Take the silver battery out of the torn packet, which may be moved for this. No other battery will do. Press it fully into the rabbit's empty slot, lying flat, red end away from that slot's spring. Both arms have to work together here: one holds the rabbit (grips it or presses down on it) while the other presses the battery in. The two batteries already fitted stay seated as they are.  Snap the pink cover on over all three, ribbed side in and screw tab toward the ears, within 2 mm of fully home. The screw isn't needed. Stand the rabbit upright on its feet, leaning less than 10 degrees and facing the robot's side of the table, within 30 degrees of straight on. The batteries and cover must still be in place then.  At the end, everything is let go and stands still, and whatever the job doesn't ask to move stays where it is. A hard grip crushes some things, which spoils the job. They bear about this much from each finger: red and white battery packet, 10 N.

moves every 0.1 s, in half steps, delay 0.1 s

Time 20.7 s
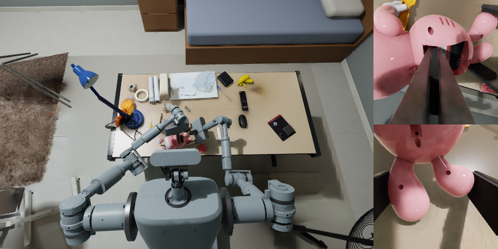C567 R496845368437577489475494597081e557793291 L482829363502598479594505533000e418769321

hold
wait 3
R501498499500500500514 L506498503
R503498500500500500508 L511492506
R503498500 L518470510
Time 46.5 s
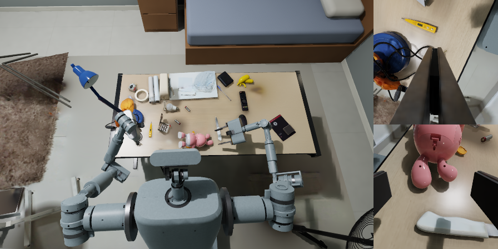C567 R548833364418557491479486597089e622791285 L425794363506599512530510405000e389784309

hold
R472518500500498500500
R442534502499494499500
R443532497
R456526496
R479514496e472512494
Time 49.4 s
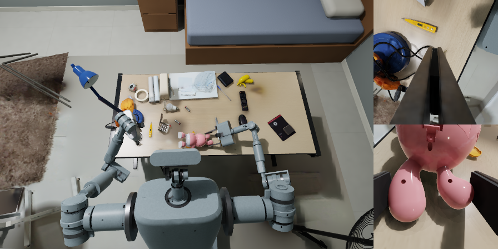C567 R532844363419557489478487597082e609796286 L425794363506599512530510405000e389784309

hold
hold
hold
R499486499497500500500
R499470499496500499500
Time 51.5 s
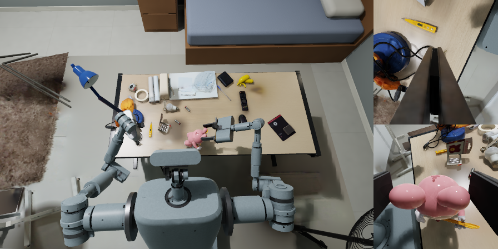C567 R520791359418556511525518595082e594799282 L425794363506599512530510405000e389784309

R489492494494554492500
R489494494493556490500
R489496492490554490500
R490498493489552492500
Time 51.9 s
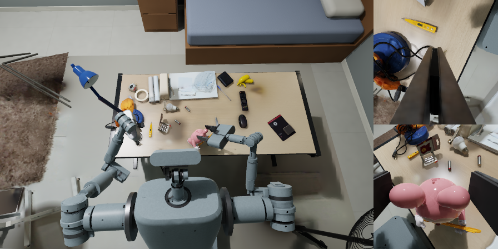C567 R519790359434563540564520574082e585803269 L425794363506599512530510405000e389784309

R490500496487552490500
R486502494484550490500
R484500496484548490500
R487500496483548492500
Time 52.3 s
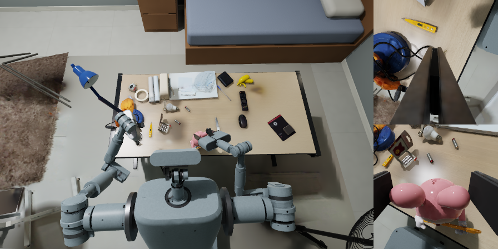C567 R517791358460574554590520539082e571803266 L425794363506599512530510405000e389784309

R489496497489534494500e453488533
R489496500493520496500e482492535
R496498501497510497500
R497498500
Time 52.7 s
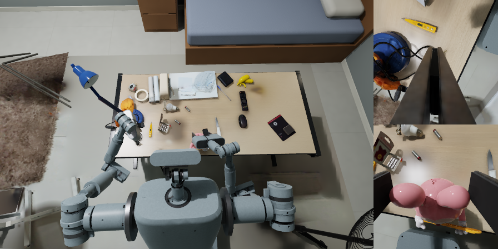C567 R516792357476580555597518516082e561800271 L425794363506599512530510405000e389784309

hold
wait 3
R499500501503500503500
R500504503507500504500
R501506501510500504500e541512476
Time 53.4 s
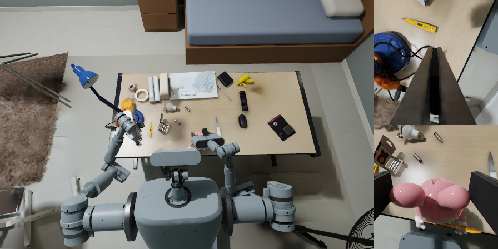C567 R515791358475578557597519516082e562801270 L425794363506599512530510405000e389784309

R500508500511500506500e547512473
R501508501510500504500
R501510499506500503500
R500512497
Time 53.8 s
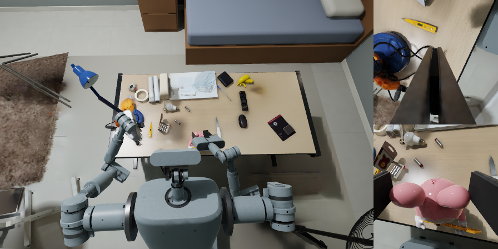C567 R515793358473573562596521517082e569803264 L425794363506599512530510405000e389784309

R500510500
hold
hold
hold
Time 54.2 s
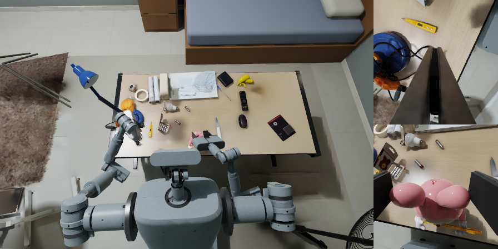C567 R515793359472572563596522517082e570803263 L425794363506599512530510405000e389784309

hold
hold
hold
R500500500500500500514
R500500500500500500507
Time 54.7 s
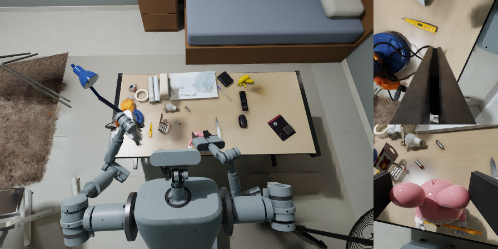C567 R515793359472572564596522517084e570803262 L425794363506599512530510405000e389784309

hold
R500498500
R503482503493498499500
R506468506486496497500
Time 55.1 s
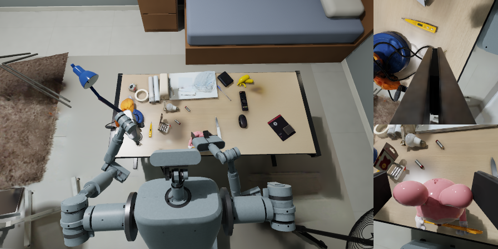C567 R515793358472573562596522517089e569802265 L425794363506599512530510405000e389784309

R507446513483496497500
R510434516479496496500
R506442517484496499500
R503456514492498500500
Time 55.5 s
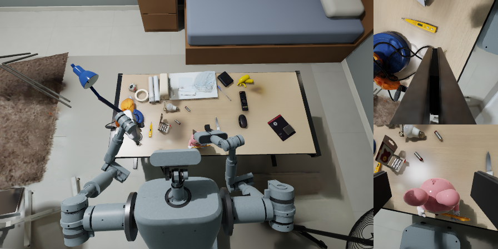C567 R517783360473582550596521517089e559796284 L425794363506599512530510405000e389784309

R501478507
R499492504
hold
hold
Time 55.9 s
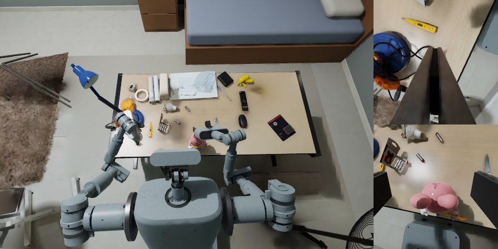C567 R518779361473584547596521517089e556793292 L425794363506599512530510405000e389784309

L500500500500500500540
L500500500500500500540
L500500500500500500540
L500500500500500500540
L500500500500500500536
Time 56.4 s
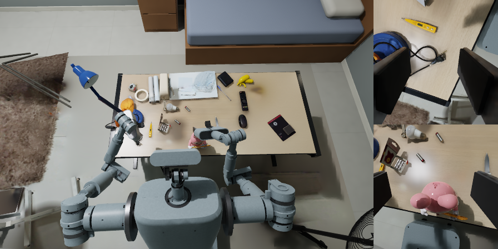C567 R517779361473584547596521517089e556793292 L425794363506599512530510405061e389784309

L499500501500500500517
hold
hold
hold
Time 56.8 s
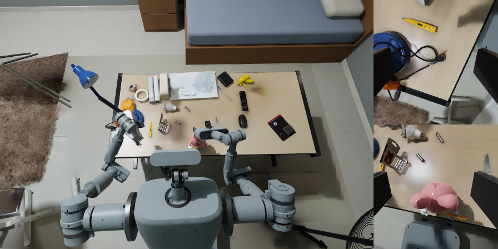C567 R517779361473584547596521517089e556793292 L425794363506599512530510405087e389784309

hold
hold
hold
hold
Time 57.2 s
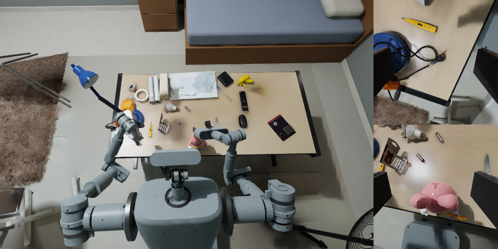C567 R517779361473584547596521517089e556793292 L425794363506599512530510405087e389784309

hold
hold
hold
hold
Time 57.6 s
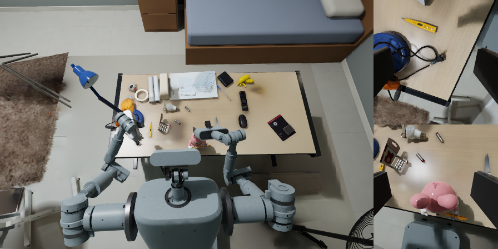C567 R517779361473584547596521517089e556793292 L425794363506599512530510405087e389784309

hold
hold
hold
hold
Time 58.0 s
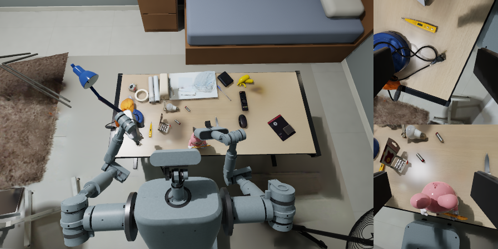C567 R517779361473584547596521517089e556793292 L425794363506599512530510405087e389784309

done
